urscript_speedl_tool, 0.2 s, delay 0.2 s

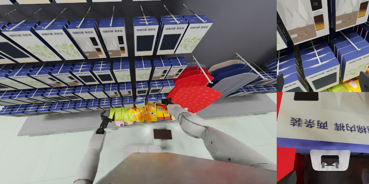R 334 995 521, -5 64 76, -100 1 -7, 74. L -286 864 305, 17 24 96, 96 17 -21, 89. Base. Camera 1521, 0 85 53, 100 0 0

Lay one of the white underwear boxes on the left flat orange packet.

speedl(in_tool([0.002, -0.002, 0.029, 0.00, 0.01, 0.01]), a=5) # right
rq_move(46) # right
speedl(in_tool([0.020, -0.008, 0.006, 0.01, 0.02, 0.01]), a=5) # left
rq_move(3) # left
set_base([0.000, 0.000, 0.00])
